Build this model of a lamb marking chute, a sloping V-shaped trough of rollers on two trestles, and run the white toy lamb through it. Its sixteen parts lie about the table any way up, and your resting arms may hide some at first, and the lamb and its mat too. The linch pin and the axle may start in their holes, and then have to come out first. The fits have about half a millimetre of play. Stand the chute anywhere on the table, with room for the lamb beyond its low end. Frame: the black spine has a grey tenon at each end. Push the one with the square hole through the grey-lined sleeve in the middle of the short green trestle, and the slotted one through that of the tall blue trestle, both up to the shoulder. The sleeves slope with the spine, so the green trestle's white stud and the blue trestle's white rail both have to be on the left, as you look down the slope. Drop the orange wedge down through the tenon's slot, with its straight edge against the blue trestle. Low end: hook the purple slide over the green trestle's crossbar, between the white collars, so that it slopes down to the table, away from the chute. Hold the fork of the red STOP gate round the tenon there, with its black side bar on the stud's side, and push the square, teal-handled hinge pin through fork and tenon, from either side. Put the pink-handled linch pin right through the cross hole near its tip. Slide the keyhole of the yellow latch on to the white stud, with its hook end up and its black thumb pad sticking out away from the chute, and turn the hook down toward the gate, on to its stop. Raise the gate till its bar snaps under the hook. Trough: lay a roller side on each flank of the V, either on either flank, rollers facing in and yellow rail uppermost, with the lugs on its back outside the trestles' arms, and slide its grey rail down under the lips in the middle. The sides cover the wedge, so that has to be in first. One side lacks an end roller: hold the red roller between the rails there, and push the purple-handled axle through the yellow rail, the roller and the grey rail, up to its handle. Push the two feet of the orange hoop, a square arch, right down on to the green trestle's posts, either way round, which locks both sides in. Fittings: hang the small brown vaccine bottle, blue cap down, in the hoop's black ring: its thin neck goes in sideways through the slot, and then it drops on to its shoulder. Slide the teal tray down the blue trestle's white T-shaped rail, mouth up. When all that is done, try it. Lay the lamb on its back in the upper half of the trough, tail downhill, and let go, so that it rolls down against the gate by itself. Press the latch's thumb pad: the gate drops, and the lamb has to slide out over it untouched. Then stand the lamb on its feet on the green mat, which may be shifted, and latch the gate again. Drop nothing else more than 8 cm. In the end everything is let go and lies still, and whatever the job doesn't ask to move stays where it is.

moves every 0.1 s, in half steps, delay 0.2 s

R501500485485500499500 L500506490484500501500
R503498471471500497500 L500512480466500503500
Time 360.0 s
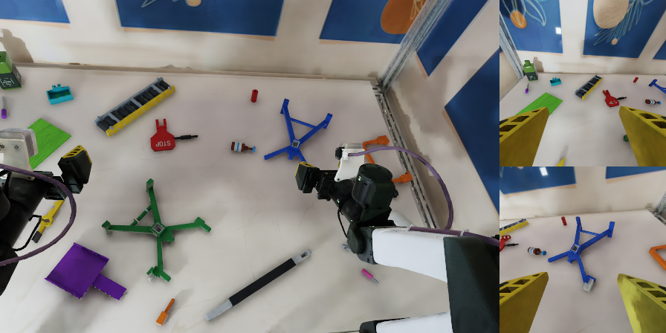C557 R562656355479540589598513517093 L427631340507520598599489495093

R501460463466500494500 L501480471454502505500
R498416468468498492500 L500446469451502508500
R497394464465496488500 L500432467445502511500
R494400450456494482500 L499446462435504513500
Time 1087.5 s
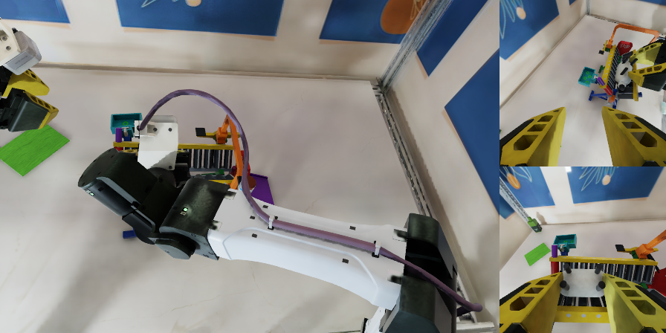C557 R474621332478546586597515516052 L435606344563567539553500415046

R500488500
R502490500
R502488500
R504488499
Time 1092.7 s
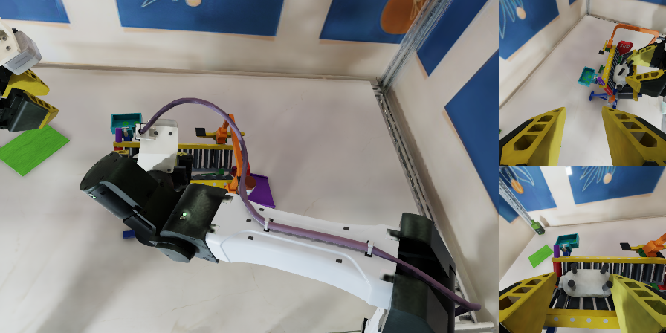C557 R472624332476546586597519517070 L435606344563567539553500415046

hold
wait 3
R513496483500502498500 L500500500500500500460
R526494466499506496500 L502500500500500500460
R534484443498504492500 L500500500500500500475
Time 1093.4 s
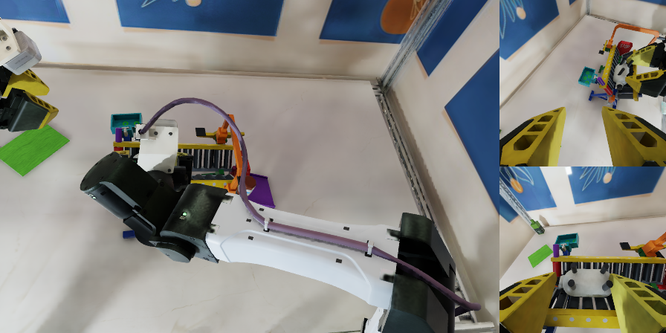C557 R473624332477546586597518517070 L435606344563567539553500415025

R542468425498502492500
R540464443
R548442462500502498500
R553434480497502494500
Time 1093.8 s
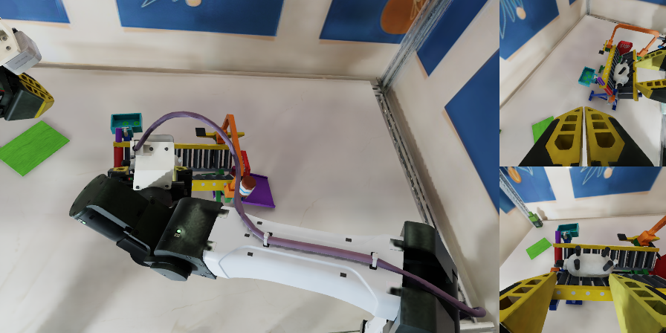C557 R474623321478549584597513518070 L435606344563567539553500415000

R555422487496500491500
R554408494495500493500
R568412495492494491500
R584422494488490488500
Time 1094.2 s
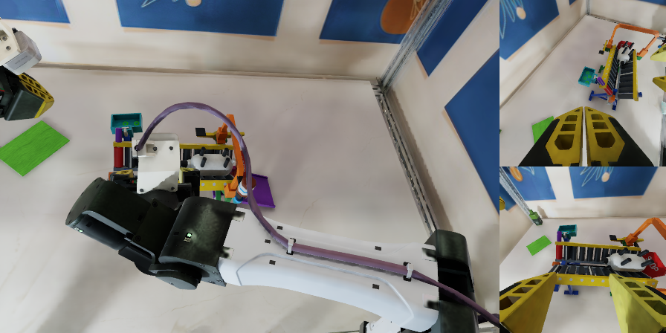C557 R478615320480551584598510518070 L435606344563567539553500415000

R582444492487488486500
R587454495485486487500
R590466493485482487500
R593474494485480487500
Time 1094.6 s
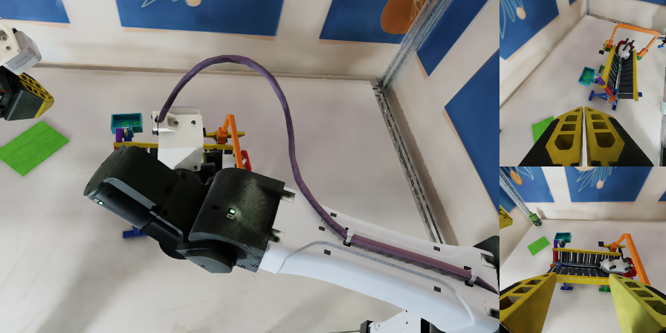C557 R489605320479557580598507520070 L435606344563567539553500415000

R598478493486482489500
R600492491485482487500
R598504491485482485500
R594508492485484487500 L520508517493484503500
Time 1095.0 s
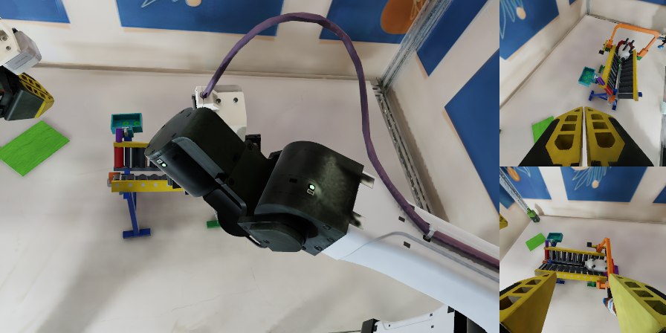C557 R501599322477561576597507524070 L435606344563567539553500415000

R588508493488486488500 L539516533487468505500
R567510487490484490500 L560524537483462507500
R550514482490480490500 L573518539485460509500
R537518479490478490500 L567512540488458511500
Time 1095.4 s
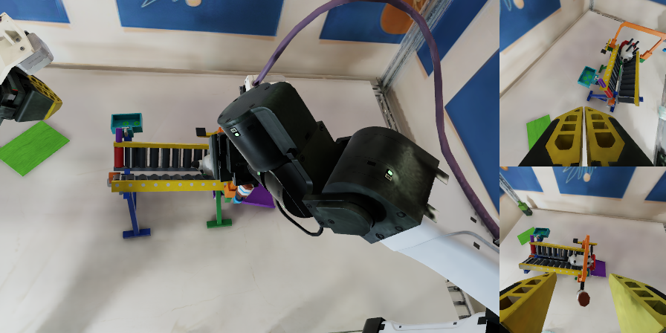C557 R515598323478566572597504526070 L441611346559571538559493420000

R552518482488478488500 L566512538490460510500
R566518483488476488500 L566514534489464508500
R578516483486474489500 L568520534487466509500
R561514478488474492500 L552518535491470508500
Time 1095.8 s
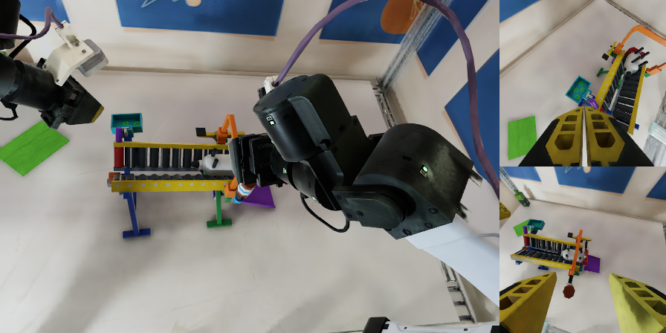C557 R522599324477570568595501531070 L454614348551578537570488429000

R557516481491476494500 L555520540491474508500
R560520486491480494500 L561518539493476507500
R572522492493484495500 L575516539493478507500
R557516491495484497500 L563516531495482507500
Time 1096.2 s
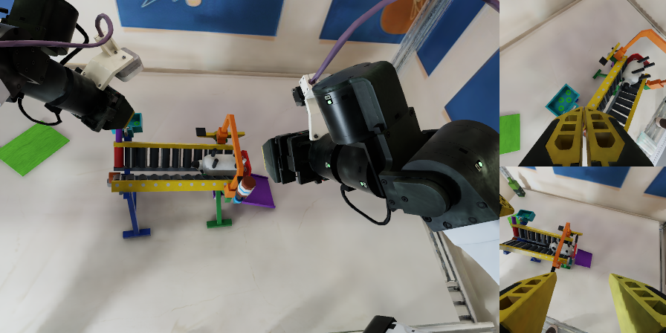C557 R534600324476574563594500535070 L464618349544583534577485438000

R548528487498484498500 L559518533493482507500
R545540489498484500500 L559520533494482509500
R548548495498488500500 L568520534492482510500
R533532502503488504500 L562524525491484508500
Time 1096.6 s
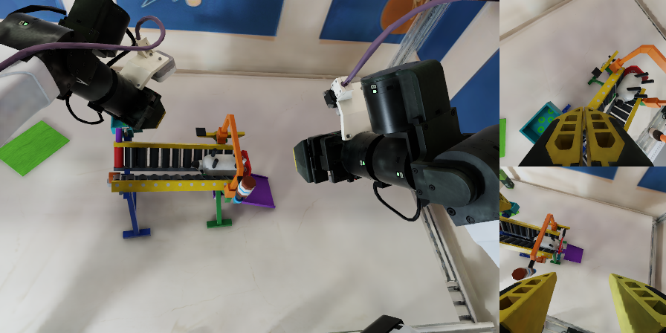C557 R546605325480577560594498535070 L476621353541585533580483443000

R513522504507486507500 L549526521493486507500
R503520504510486508500 L532526520495486507500
R500518500510488508500 L529524523497488507500
R498512502512490508500 L527522521499492506500
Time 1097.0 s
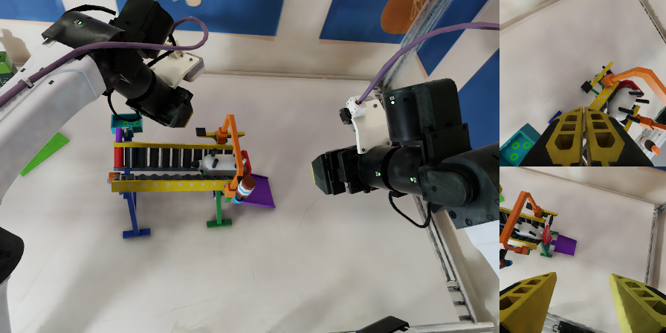C557 R553612325481580556594498535070 L486624355538587530583482447000

R496506503512490508500 L524520520501492506500
R495506505512490508500 L521516516501494506500
R495504505512492508500 L520514517503494506500
R494504503511492506500 L520512519503496506500
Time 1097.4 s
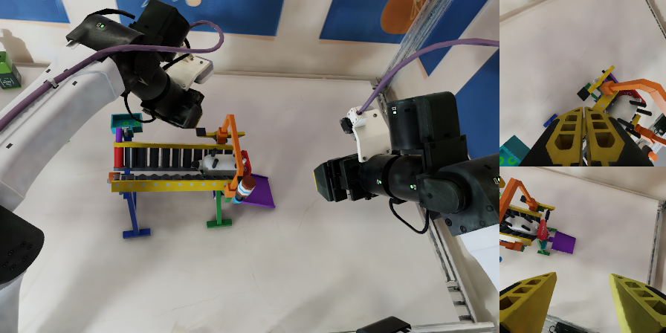C557 R554616324480581556593499536070 L489627356537589528584481450000

R496504503511492506500 L520516519503496506500
R496502503511492506500 L520516519503496506500
R494498503510494508500 L513514514501496506500
R491494504510492508500 L509510513503496506500
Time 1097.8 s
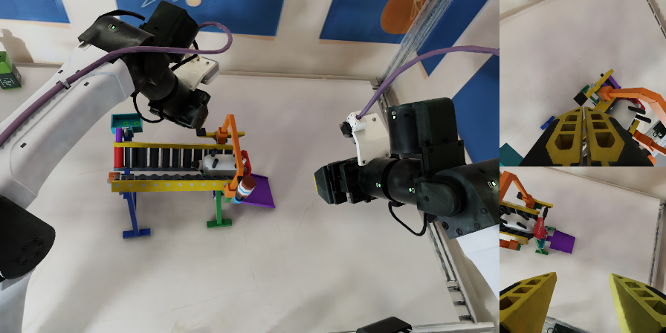C557 R555618324480581556593498536070 L492628357536589528585481451000

R491492504512492508500 L505506513503498506500
R490492502511492506500 L504508511503498506500
R490492502509492506500 L506506511505498503500
R492492502509494506500 L504510511505498503500
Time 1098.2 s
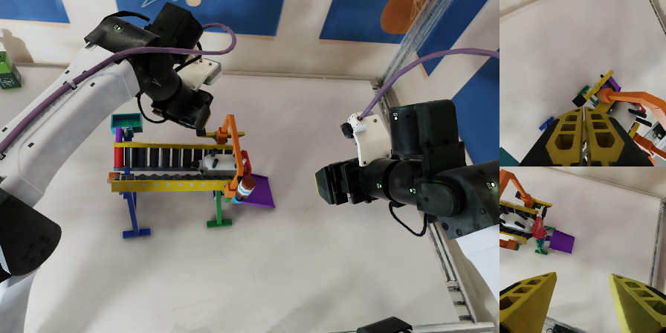C557 R555618325479580556593499536070 L492628357536589528585481451000

R494492503507496505500 L506508509
R496498503 L506508509
L504508509
L504506509
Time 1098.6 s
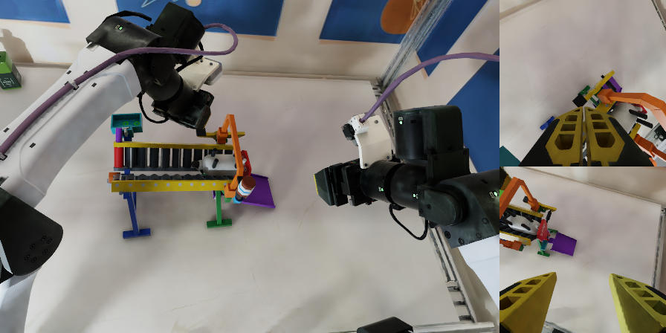C557 R554617325475577559592500539070 L493628357534589529586483451000

L501504506
hold
hold
hold
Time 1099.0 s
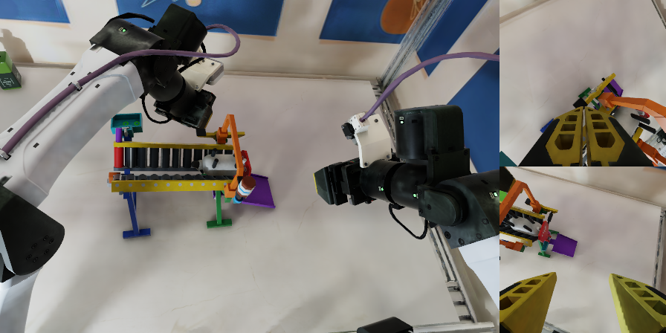C557 R554617325475577559592500539070 L493629358534589530586484451000

hold
hold
L496508503498500498500
L495518507495498497500
L491528508493498497500
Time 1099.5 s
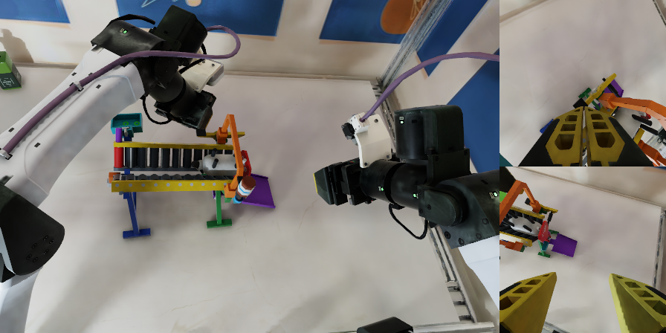C557 R554617325475577559592500539070 L493630358534589530586484451000

L491532508493498497500
L491526508495498497500
L493516507
L497508505
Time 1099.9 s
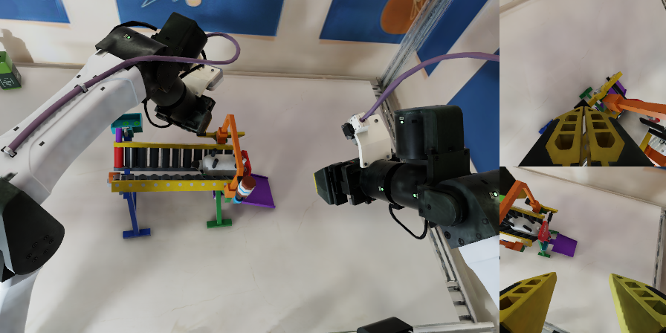C557 R554617325475577559592500539070 L492634359533590528587484453000

L499504504
L496504503
L496498503
L496498503
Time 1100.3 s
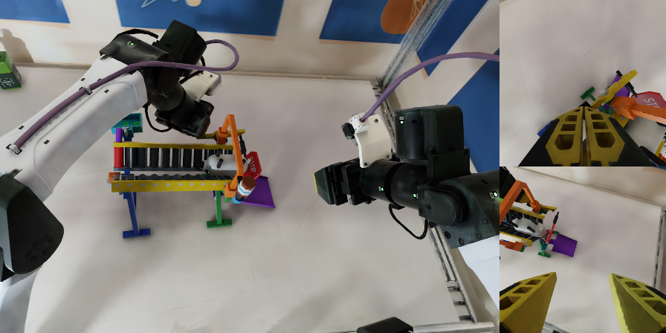C557 R554617325475577559592500539070 L492637359532591528587484453000

L496492503
L496490501501502494500
L494490499
L494486499
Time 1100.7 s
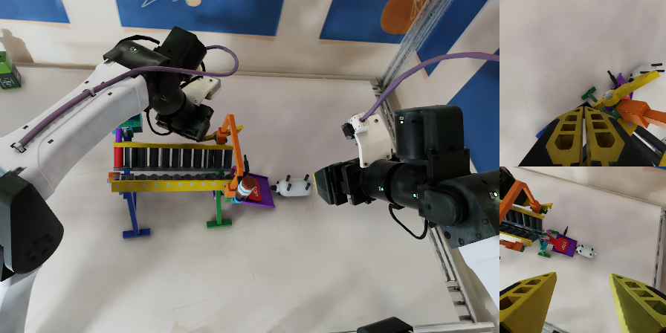C557 R554617325475577559592500539070 L492640359532591527587483453000

L495484497
L498474498503502493500
L498474498503502493500
L495474493501502496500
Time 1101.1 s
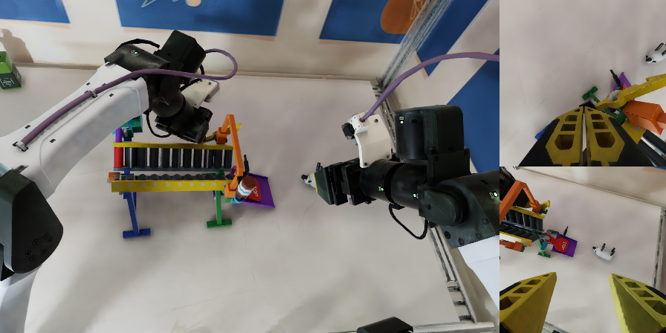C557 R554617325475577559592500539070 L491642359531591526587483454000

L494476489497500496500
L497464484496502499500
L500450478494502499500
L502440479
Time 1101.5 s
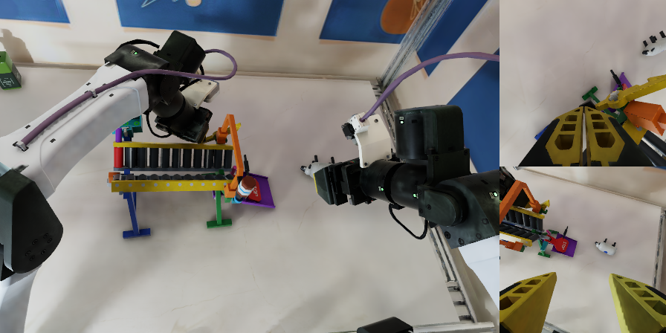C557 R554617325475577559592500539070 L491642359531591526587483454000

L504450481494502499500
L506464489494500499500
L511474494494502499500
L509488492494502499500
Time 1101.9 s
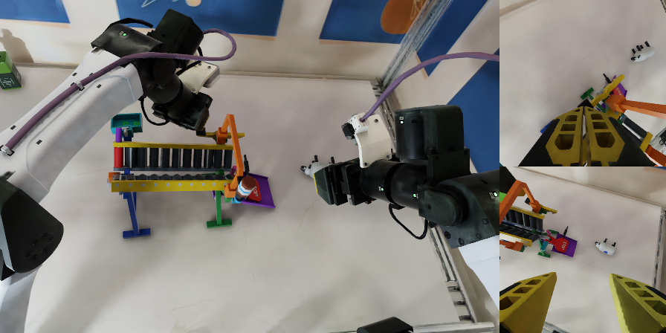C557 R554617325475577559592500539070 L491630360533589530587483453000

L506498487492502502500
L502506481490502502500
L505504483492502502500
L505504485492502500500
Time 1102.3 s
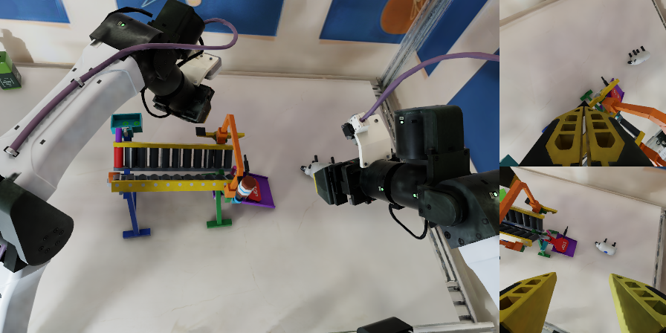C557 R554617325475577559592500539070 L492628361534589530587483453000

L506504487492502500500
L506504489494502499500
L504504491
L502502491
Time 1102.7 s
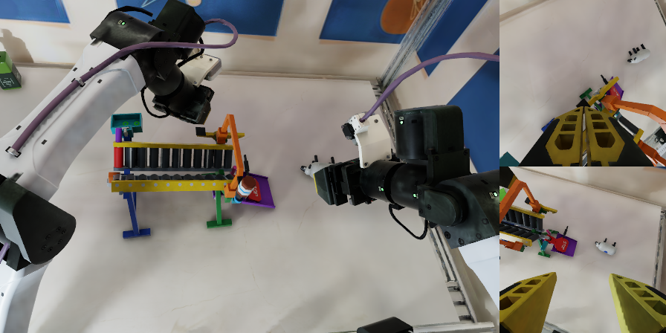C557 R554617325475577559592500539070 L492629360534590528587482453000

L501502496
hold
hold
hold
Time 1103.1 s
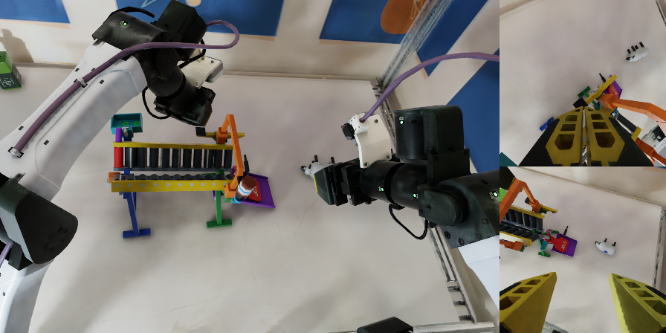C557 R554617325475577559592500539070 L493629359534590527586481453000

R500510508500486492492 L484490489499494504500
R501518516501470482492 L467480478498490509500
R505532527499462476495 L450462463500486512500
R504536530497456476500 L436436453505482515500
R501528526498458480500 L436418455511482512500
R499524529501460482500 L430412454516480511500
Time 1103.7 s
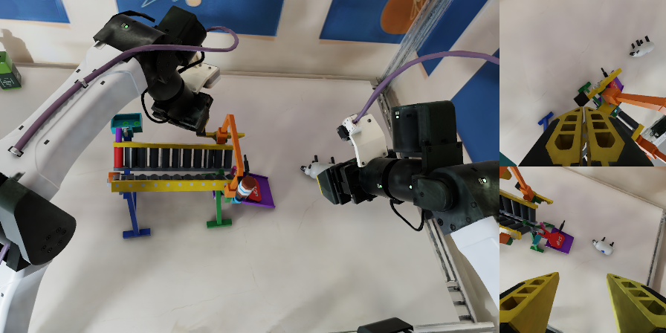C557 R557623328478582553587492549063 L489630354529593522589482457000

R500520531501460482500 L425428447513478514500
R503520534501462482500 L418440445511476516500
R497504529504470489500 L439452467513482514500
R498496531506472491500 L436458463513482514500
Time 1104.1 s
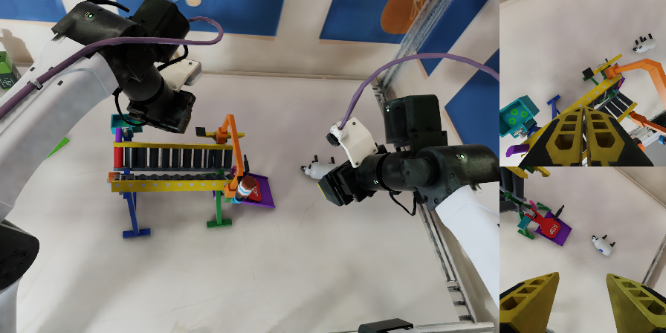C557 R560631331479587544577486563063 L481620346523593528593487464000

R499494535508470490500 L430466456511482514500
R502502540506470487500 L420464442509480517500
R498500533504474491500 L435458460512482512500
R499502539504472489500 L433458458514482511500
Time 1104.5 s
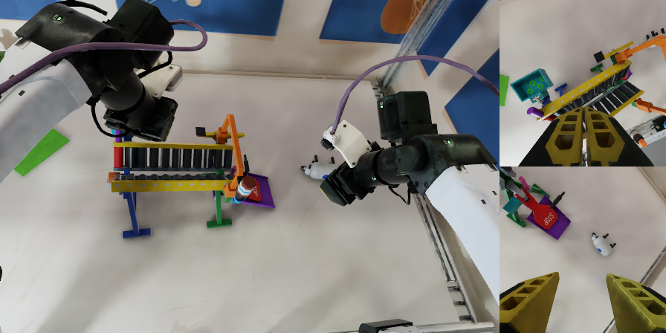C557 R562635334481590539568483571063 L473618338516595529595493471000

R507506546503468485500 L427470451513480514500
R506506542504470487500 L435478458509482515500
R510516543501468482500 L436472465514482511500
R513520546502462477500 L437476471516482511500
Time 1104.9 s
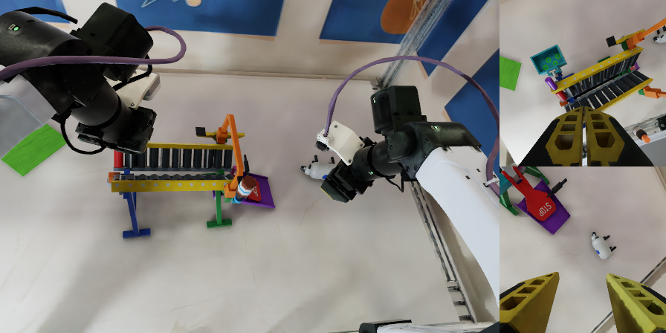C557 R563639338483593533557482580063 L465615330510595531597497477000

R514522550501462475500 L425494458515478513500
R517524548500464478500 L420496456517476515500
R517518546502468479500 L418500457519476515500
R515514548502470481500 L423506462521476514500
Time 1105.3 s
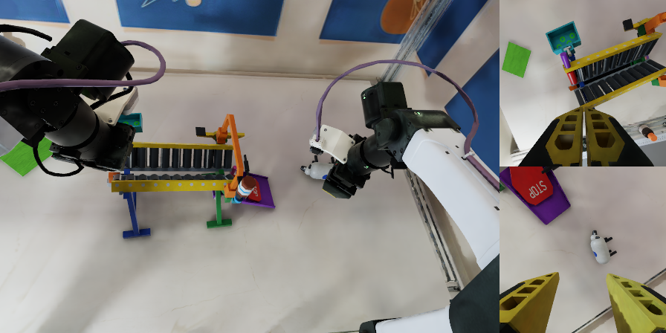C557 R565646342487596526541481589063 L458617322503595531599502483000

R513514546502470481500 L426516463519478515500
R513516548502472481500 L428520463517478513500
R510508539503478485500 L445510480518482511500
R508510539504480487500 L445510480518484511500
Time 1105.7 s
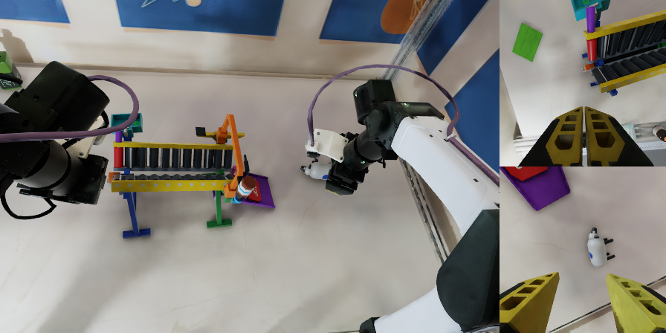C557 R567651347492597521527481594063 L448622311495595532599509491000

R506512542504478487500 L441516479516482511500
R505516546502478487500 L437522471514482511500
R502516542502480489500 L442516476514484511500
R501512536502484491500 L450510485516486511500
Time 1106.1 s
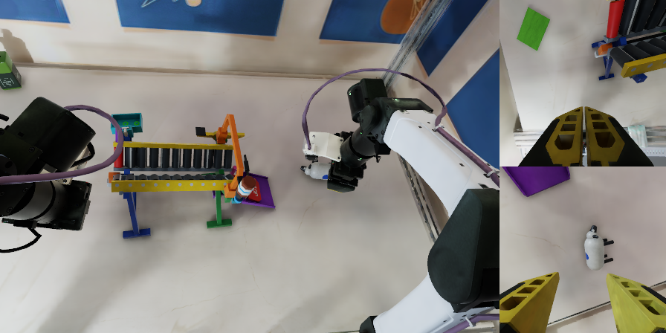C557 R569655350497598519517482597063 L442628305490594532599512496000

R500510533505486493500 L455506490516486511500
R500508531505488493500 L458504494514486510500
R497508529503490495500 L461500497514488510500
R497504527503492495500 L465498501514490508500
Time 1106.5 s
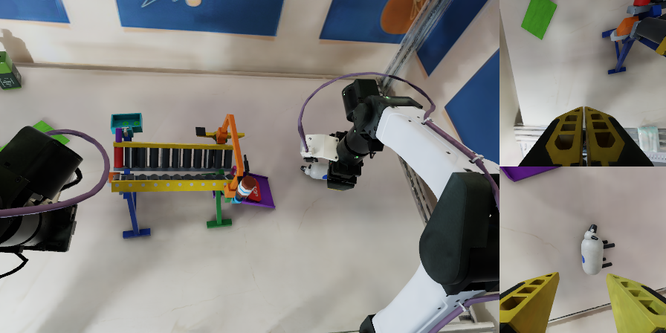C557 R570658352499599517511483598063 L437632300486594532599515500000

R497502527503492495500 L468496502514490508500
R497502527506492497500 L468496502514490508500
R499502525504492497500 L468496502514490510500
R497504525504494497500 L467498500514490510500
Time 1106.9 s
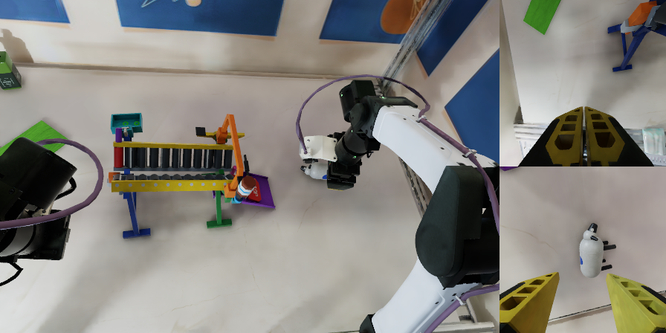C557 R570660354501599516508484598063 L435633298484593532599516502000

R496502523504494497500 L472494503514492508500
R496498521504496497500 L477490507514492508500
R496494521506496499500 L480488510513494506500
R496494519506496499500 L480488512513494506500
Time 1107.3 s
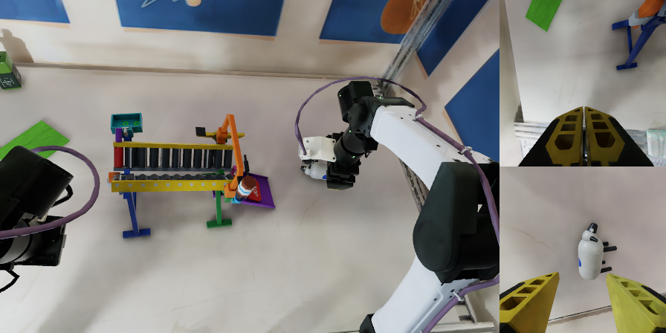C557 R571661354501599516507484599063 L434634297483593532599517503000

R496494519 L480488512511494506500
R495494517 L480488510511494506500
R495496515 L483490509509496506500
R496498509 L489494506507498505500
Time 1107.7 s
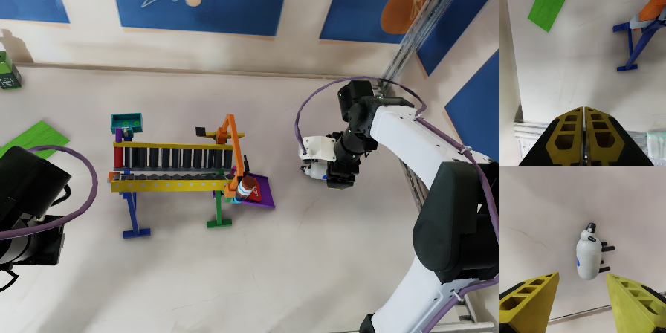C557 R571661356501599517506483598063 L433634297482592534598517505000

R497500505 L493498503
L496500503
hold
hold
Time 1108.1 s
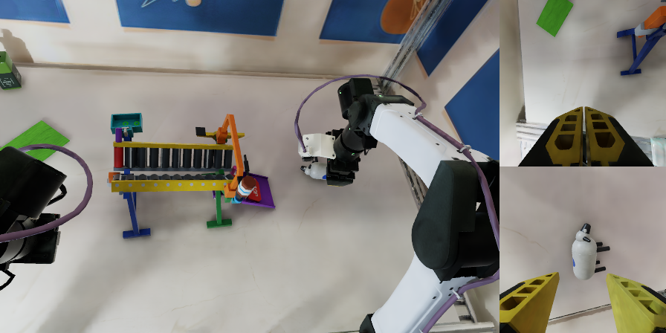C557 R570660357501598518506482598063 L431633298479591537598519507000

hold
hold
hold
hold
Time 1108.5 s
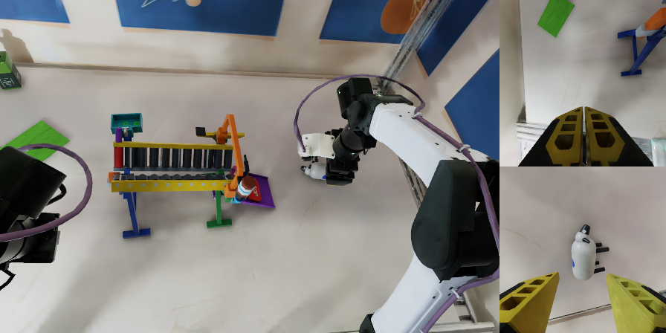C557 R570660357501598518505482598063 L431633298479591537598519507000

R499516506
R498528511502500502500
R498536513
R500532508
R502534500
R502536491
